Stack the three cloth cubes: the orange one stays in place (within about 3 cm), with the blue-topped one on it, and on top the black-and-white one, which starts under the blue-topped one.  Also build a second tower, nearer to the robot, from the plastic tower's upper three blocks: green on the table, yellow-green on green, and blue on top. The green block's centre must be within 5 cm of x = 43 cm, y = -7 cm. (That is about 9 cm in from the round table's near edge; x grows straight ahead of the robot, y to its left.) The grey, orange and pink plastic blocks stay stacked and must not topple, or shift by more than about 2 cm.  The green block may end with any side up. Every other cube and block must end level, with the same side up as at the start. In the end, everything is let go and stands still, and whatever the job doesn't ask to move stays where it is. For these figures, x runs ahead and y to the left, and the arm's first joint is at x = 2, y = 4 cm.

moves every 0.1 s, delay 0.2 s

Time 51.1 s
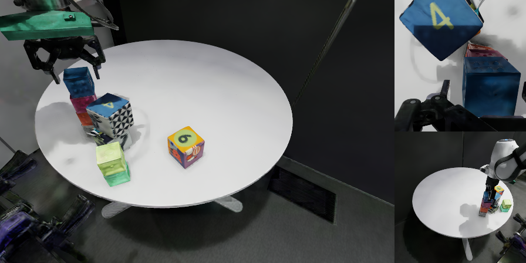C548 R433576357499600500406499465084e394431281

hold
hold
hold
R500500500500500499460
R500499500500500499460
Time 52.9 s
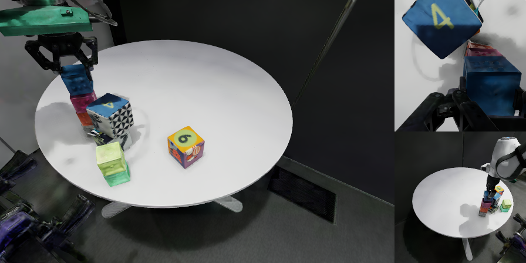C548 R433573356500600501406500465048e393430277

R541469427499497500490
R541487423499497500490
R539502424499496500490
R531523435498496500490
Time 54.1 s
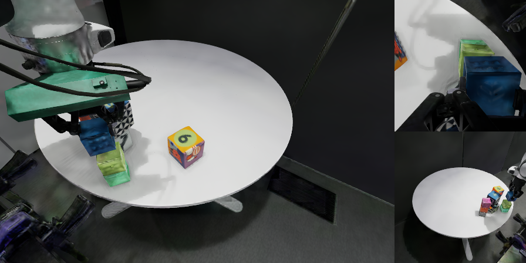C548 R456583316500600500408500461048e399429270

R507515505
R507509505
R507505505
R507502506
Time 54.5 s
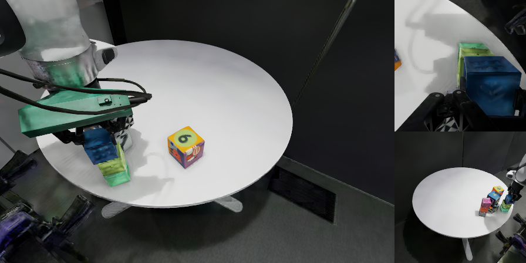C548 R456589316500600499408500460048e403431275

R506501506
R506501506
R505501505
R504501503
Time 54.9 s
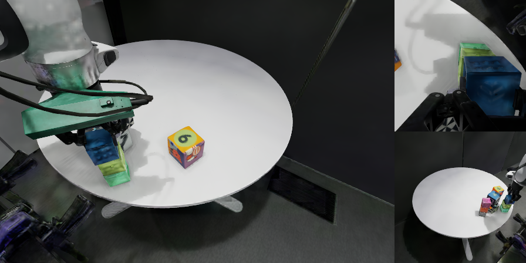C548 R456589317500600500408500460048e403432277

R502501501
hold
hold
hold
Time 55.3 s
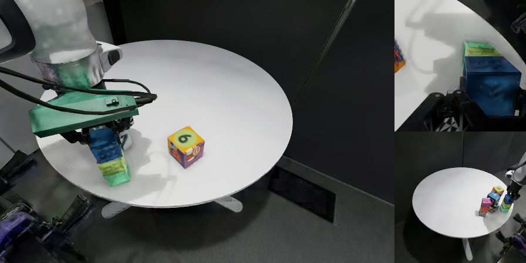C548 R458590317500600500408500460048e404432277

hold
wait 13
R499499499500500500536
R499499499500500500536
R499499499500500500536
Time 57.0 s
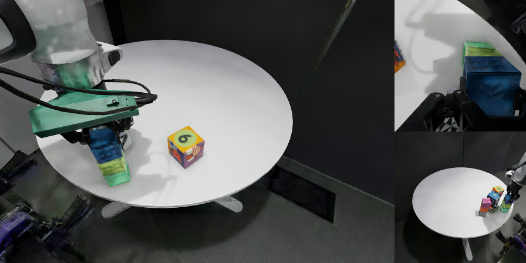C548 R458590317500600500408500460048e404432277

R499499499500500500529
R497489498500500500520
R495480496500500500512
R495465498500497500500
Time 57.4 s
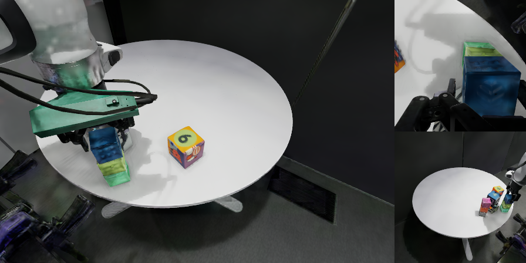C548 R458590317500600500408500460076e404432277

R495454501500495500500
R492451518501486499500
R489452533501478499500
R486467553501466499500
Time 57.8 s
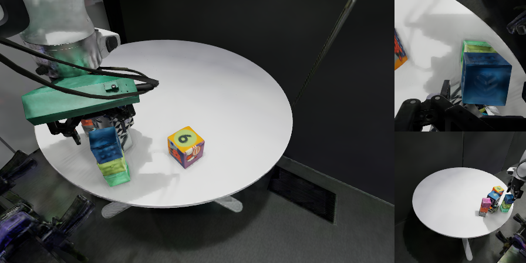C548 R458582318499600499410499456084e400429271

R486481568500457499500
R489503567499458499500
R493522562498463499500
R498535543497474500500
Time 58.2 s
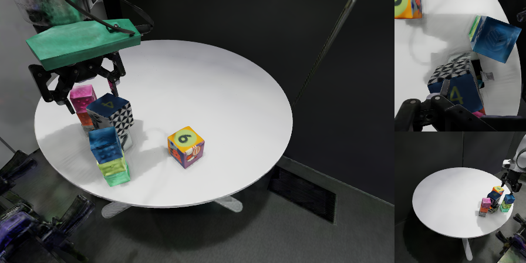C548 R453570331500600502429501429084e395427267

R503542529497482500500
R506538518499490500500
R508532514500495499500
R507521512
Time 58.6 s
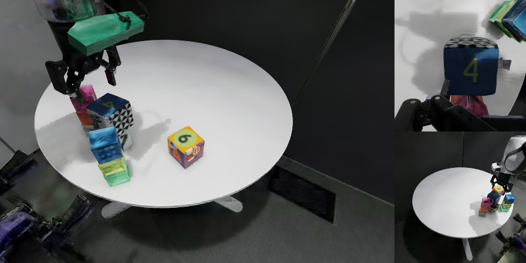C548 R450576342499600499451499413084e398430276

R506513511
R506508511
R505506510
R505506510
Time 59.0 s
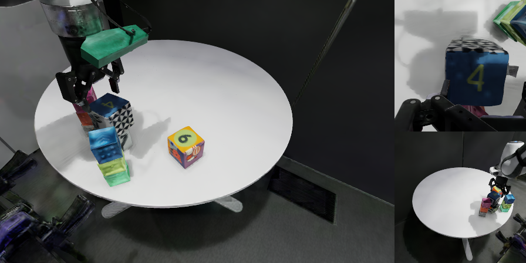C548 R451581343499600498453498412084e400433281

R504506509
R504507508
R503506506
R502504503
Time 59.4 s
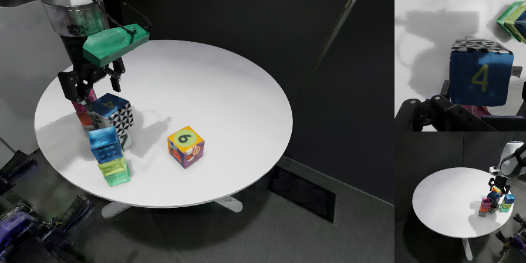C548 R451581344499600499454499411084e401433281

R501502502
hold
R499498500
R499498499
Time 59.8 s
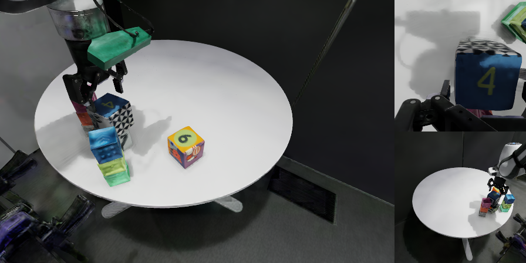C548 R452583345500600500454500411084e401434283

R498498499
R498498499
R498498499
R499498499
R499498499
R499498499
R499498499
R499498499
R499498499
R498498498
R498499498
R498500498
R498500497
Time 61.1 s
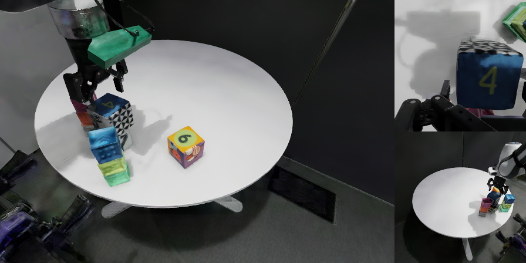C548 R452582346500600500454500411084e401434283

R498500497
R499500498
hold
hold
hold
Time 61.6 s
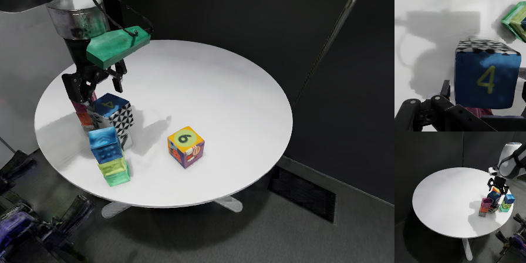C548 R452582345500600500454500411084e401434283

hold
R501507501500502500500
R502514501500503500500
R502521501
R503527502
R502530502
R501530502
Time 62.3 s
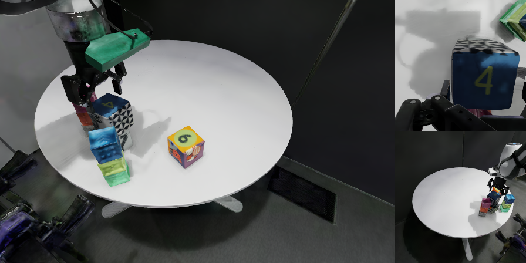C548 R451584345499600500453499412084e402434283

R502523503
R503516503
R504511504
R505508505
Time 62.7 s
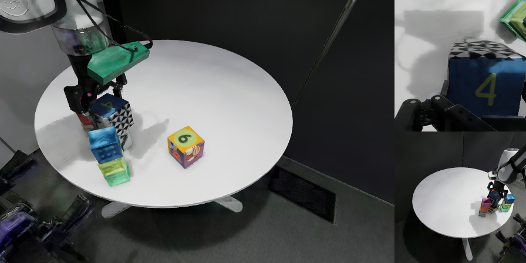C548 R451590344499600499452499412084e403437287

R505507505
R504507505
R504507504
R504506503
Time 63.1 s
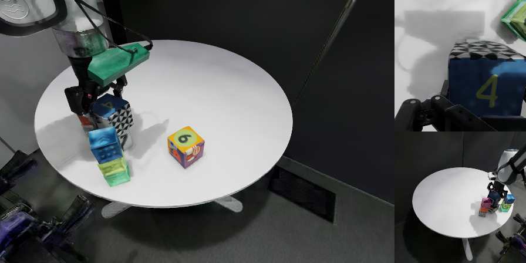C548 R451590344500600499452499412084e404437287

R504504503
R503502503
R502500503
hold
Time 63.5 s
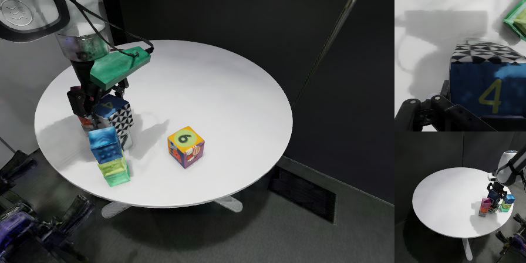C548 R452592344500600500451500413084e405438289

hold
hold
R499499499
R499499498
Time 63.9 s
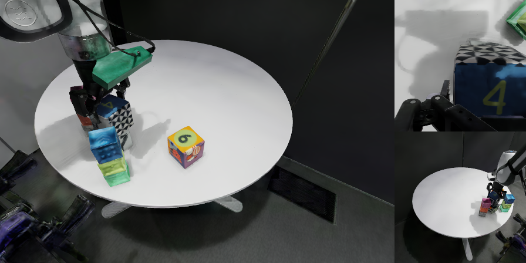C548 R452592345500600500451500413084e405439289

R499499498
R499499498
R499499498
R499499498
R499499498
R499499498
R499499498
R499499498
R499499498
R499499498500500500460
R499499498500500500460
R499499498500500500460
R499499499500500500460
R499498499500500500460
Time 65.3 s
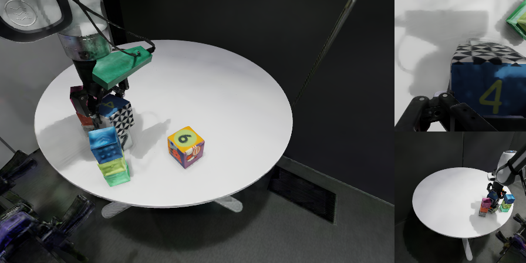C548 R452592345500600500451500413070e405439289

R499498499500500500460
R498492497500500500460
R496486495
R503476498500501500490
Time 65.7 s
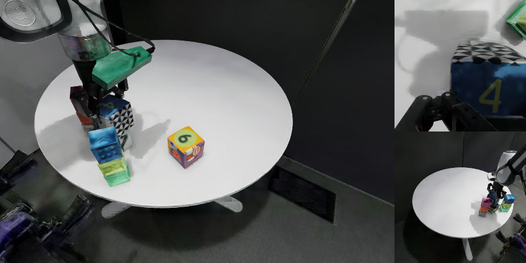C548 R452592345500600500451500413067e405438288

R511467502500503500490
R535463508500506500490
R555464513499509499490
R577472512499513499490
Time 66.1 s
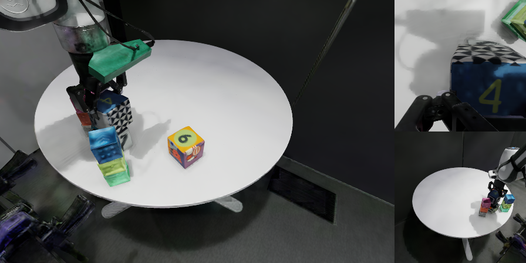C548 R452587344499600500450500413067e404436285

R590482508499516499490
R596496497498518499490
R597509489498518500490
R587522484498516500490
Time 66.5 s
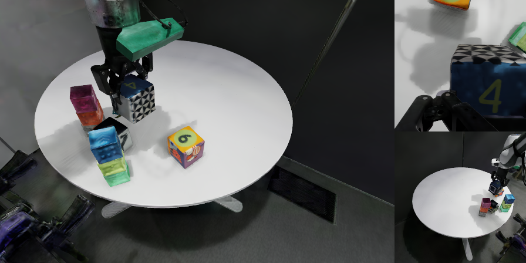C548 R472575345500600501440501420067e407436282

R577530482498514500490
R556536488499509500490
R539539494499506500490
R524537502
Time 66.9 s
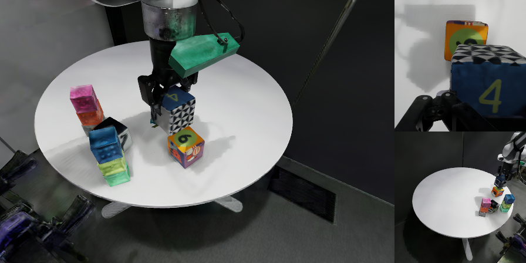C548 R495578336500600501427500432067e416441284

R516534509
R512528511
R510524511
R510517510
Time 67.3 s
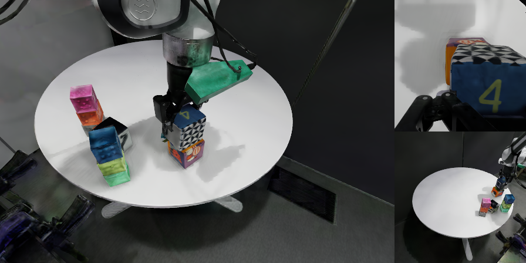C548 R500587333498600499424498435067e422447287

R510513510
R511509510
R511508510
R511508510
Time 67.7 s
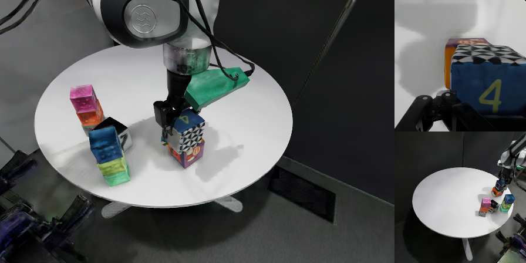C548 R500589333498600498424498435067e423449288

R510508509
R509508507
R506507505
R504504503
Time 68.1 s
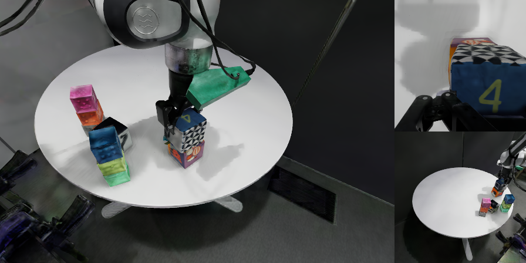C548 R502590335499600499424499435067e424450289

R502501501
hold
hold
R498499499
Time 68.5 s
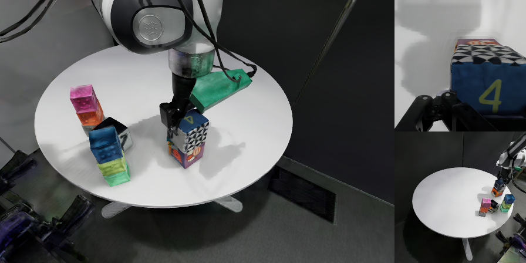C548 R503592336500600500424500434067e425451290

R498499499
R498499499
R498499499
R498499499
R498499499
R498499499
R498499499
R498499499
R498499499
R498499499
R498499499
R498499499
R498498499500500501517
R499498499500500501517
R499498499500500500517
R499497499500500500511
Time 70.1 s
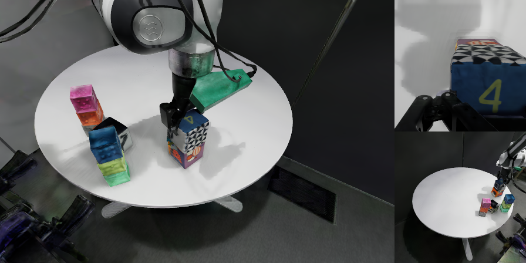C548 R503592336500600500425500434070e425451290

R499497499
R499498500
R498489498
R496481497
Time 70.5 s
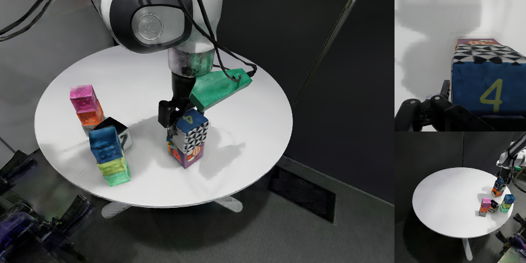C548 R503591336500600500424500435084e425451289

R494467498
R493456498
R480455505498498501500
R467458512498496501500
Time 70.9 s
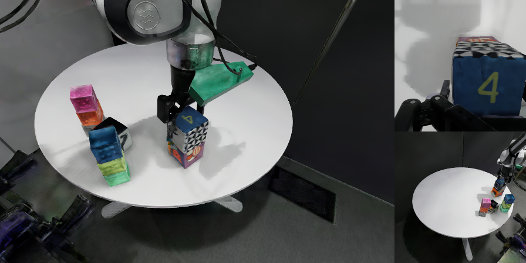C548 R502585336500600502424501435084e422447287

R446471523497494500500
R430483531497493500500
R419497533497492500500
R416506532497491499500
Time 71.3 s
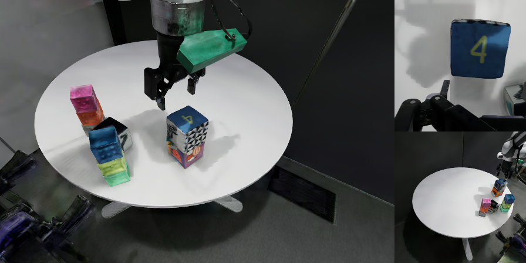C548 R494574342499600503428501431084e416441284

R421518521498491498500
R425527513498490497500
R439538494499491497500
R450544480499491497500
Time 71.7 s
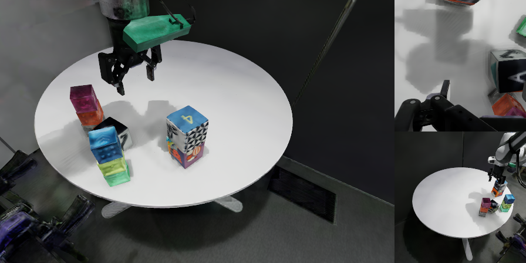C548 R467576353497600501436499423084e408437284

R469548467499493497500
R483551461499493497500
R495547470500494497500
R502543481500495498500
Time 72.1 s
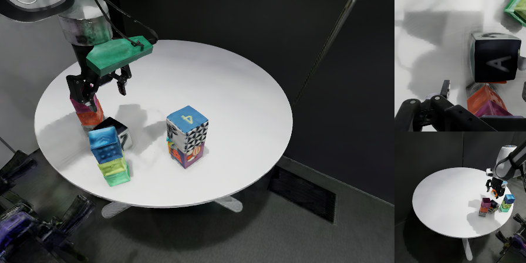C548 R450588347498600500443499418084e405437286

R506534493500497498500
R507527501
R507519505
R507513506
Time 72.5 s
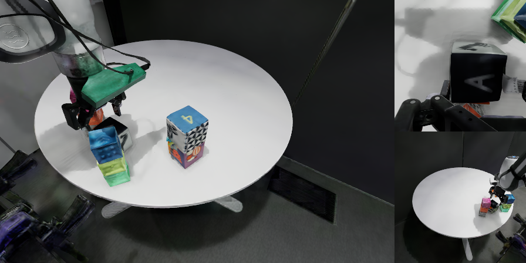C548 R448599339499600500446499416084e408440289

R508509507
R508507507
R508507507
R508507507
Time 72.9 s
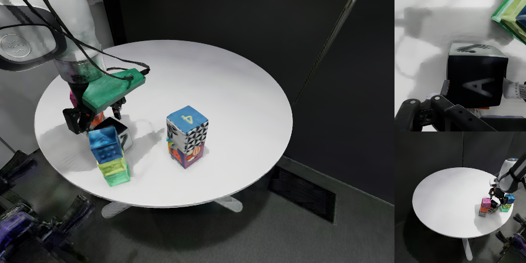C548 R448601339499600500446499416084e410442291

R508507506
R506507505
R504505503
R501503502
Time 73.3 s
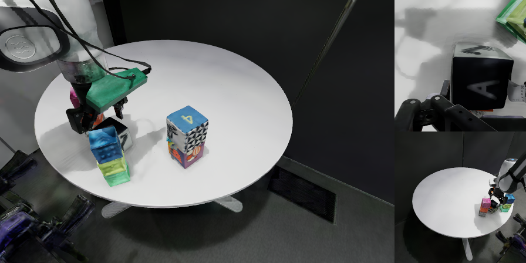C548 R449602340500600500447500415084e410442291

hold
hold
R499497500
R499497499
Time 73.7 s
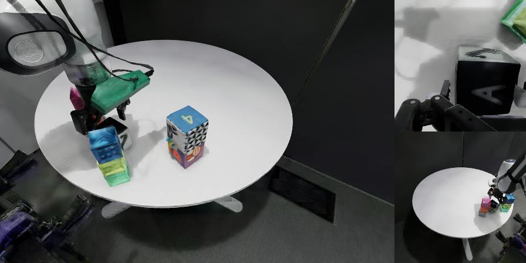C548 R450603341500600500447500415084e411444292

R499497499
R499497499
R499497499
R499497499
R499497499
R499498499
R498498499
R498498498
R498499498
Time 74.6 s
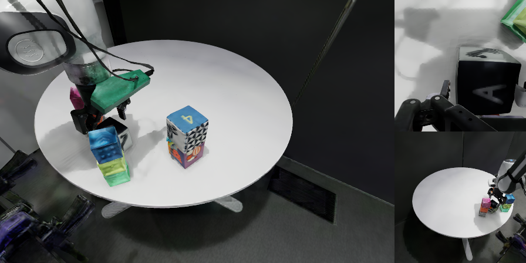C548 R450603341500600500447500415084e411444292

R498499498
R498500498
R498500498
R499500499
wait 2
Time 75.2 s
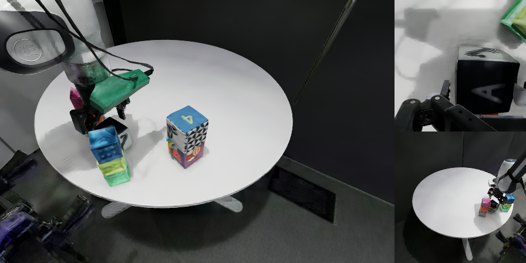C548 R450603341500600500447500415084e411443292

hold
R501507500500502501500
R502513501500505501500
R502521501500505501500
R502528501500503500500
R502531501
R502532502
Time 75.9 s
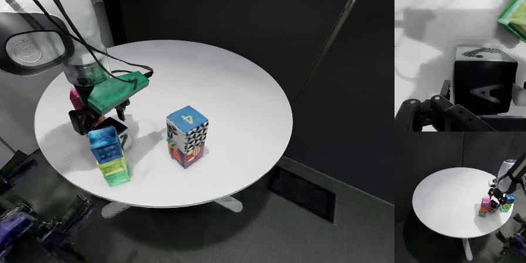C548 R450604340500600499444499417084e411444293

R503525503
R505519505
R507513507
R507510508
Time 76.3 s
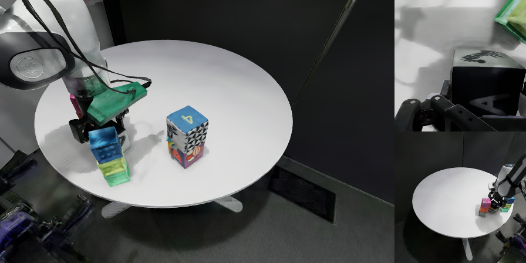C548 R448610338500600499444499417084e413447295

R507509508
R507509507
R506509506
R504508504
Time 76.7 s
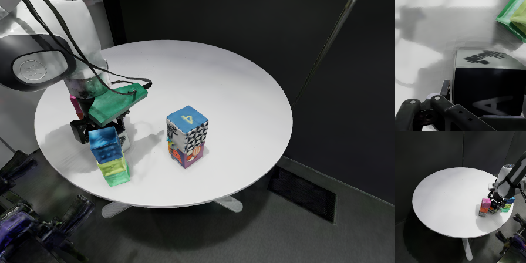C548 R449610339500600499444499417084e414448296

R502505502
R501502501
hold
R500497500
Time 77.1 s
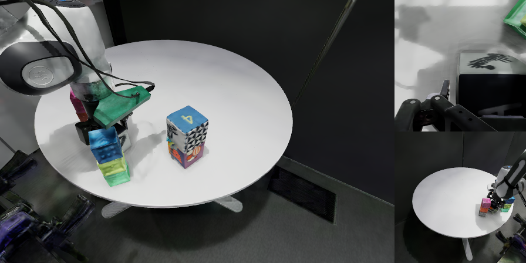C548 R450613340500600500443500418084e415450298

R499497499
R499497499
R499497499
R499497498
